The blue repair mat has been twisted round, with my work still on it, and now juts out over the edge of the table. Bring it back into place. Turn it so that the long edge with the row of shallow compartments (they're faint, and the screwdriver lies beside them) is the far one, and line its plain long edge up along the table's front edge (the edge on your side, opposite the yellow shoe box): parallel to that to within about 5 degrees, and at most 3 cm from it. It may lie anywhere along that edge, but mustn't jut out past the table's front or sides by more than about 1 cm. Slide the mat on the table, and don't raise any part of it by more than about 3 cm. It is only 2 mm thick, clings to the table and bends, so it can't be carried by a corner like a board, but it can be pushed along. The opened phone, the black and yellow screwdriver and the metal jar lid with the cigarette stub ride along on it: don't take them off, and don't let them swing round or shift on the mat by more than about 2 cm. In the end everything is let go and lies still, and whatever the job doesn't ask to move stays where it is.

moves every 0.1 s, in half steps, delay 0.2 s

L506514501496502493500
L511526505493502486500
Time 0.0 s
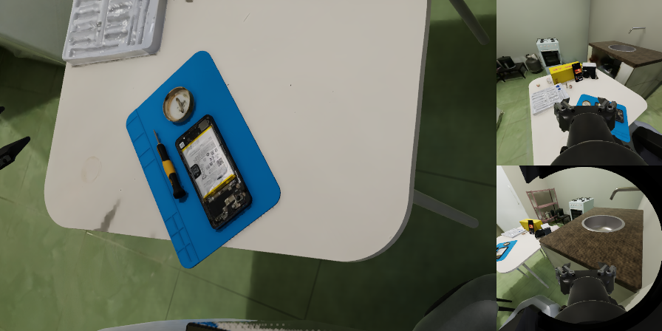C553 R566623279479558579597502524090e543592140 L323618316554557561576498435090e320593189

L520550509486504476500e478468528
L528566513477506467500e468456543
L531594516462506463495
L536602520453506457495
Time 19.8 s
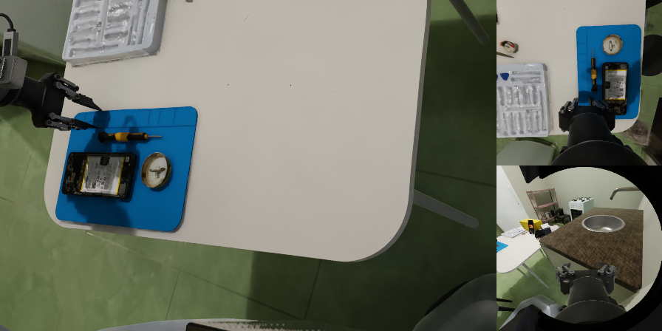C553 R566623279479558579597502524090e543592140 L301674334500600496482496402032e333537280

L499502498500500500513
L498500500500500500511
hold
hold
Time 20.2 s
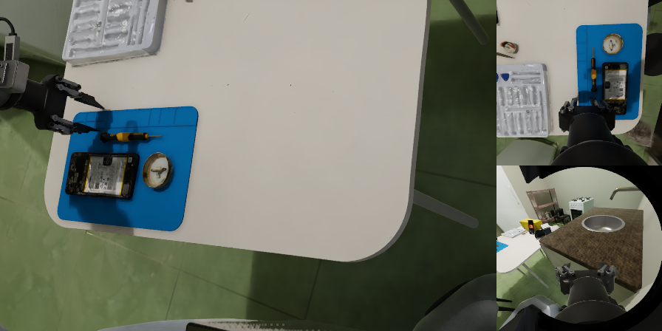C553 R566623279479558579597502524090e543592140 L301675334500600498481499402042e332537279

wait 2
L498498500500500500506
L498498500500500500506
L500486502500500500514
L500472502500500500511
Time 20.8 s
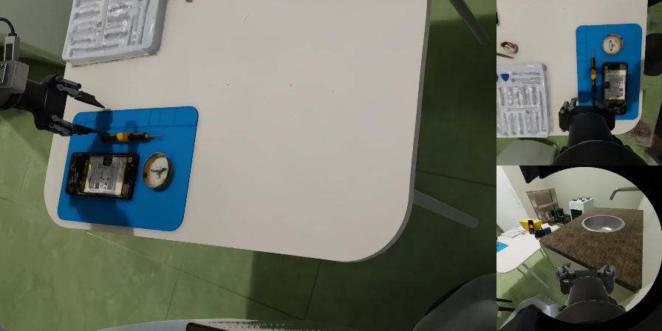C553 R566623279479558579597502524090e543592140 L301675334501600498481498402047e332536279

L502444500500500500527e490470466
L502424499500500500522e489458454
L503410505502500499524
L502404500502500500513
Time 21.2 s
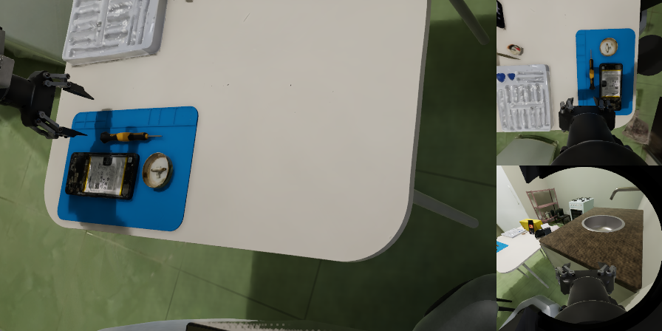C553 R566623279479558579597502524090e543592140 L301667334500600498481498402071e332532275

L502440500502500500507
L502482500e495494486
L502504492e491506494
L502502499
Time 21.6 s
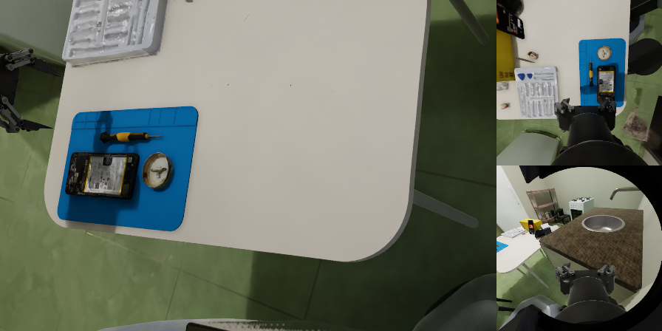C553 R566623279479558579597502524090e543592140 L301653335500600500482500402089e332524269

hold
hold
hold
hold
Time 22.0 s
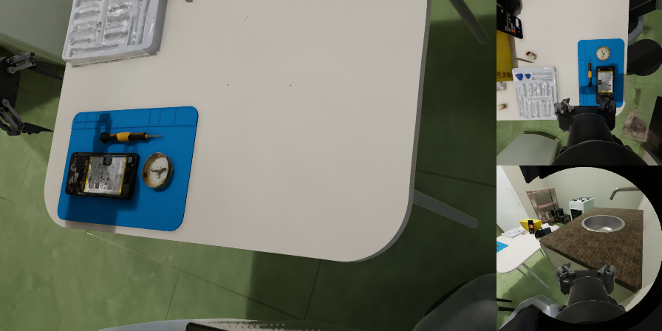C553 R566623279479558579597502524090e543592140 L301653334500600499482499402089e331525268

hold
hold
hold
hold
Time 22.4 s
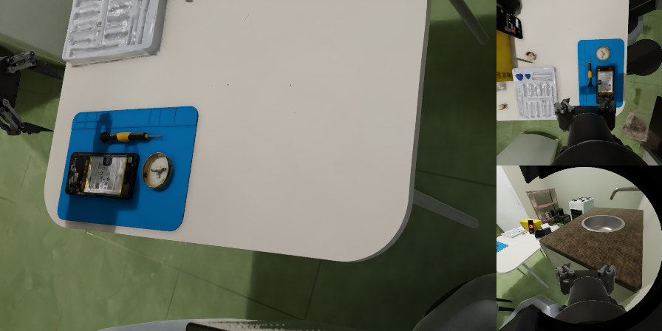C553 R566623279479558579597502524090e543592140 L301653334500600499482499402089e331525268

hold
hold
hold
hold
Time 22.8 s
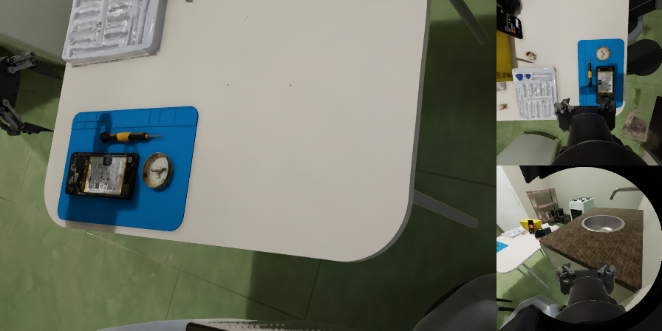C553 R566623279479558579597502524090e543592140 L301653334500600499482499402089e331525268

hold
hold
hold
hold
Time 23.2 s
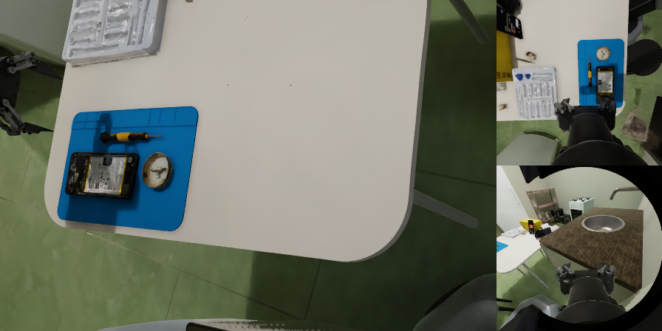C553 R566623279479558579597502524090e543592140 L301653334500600499482499402089e331525268

done
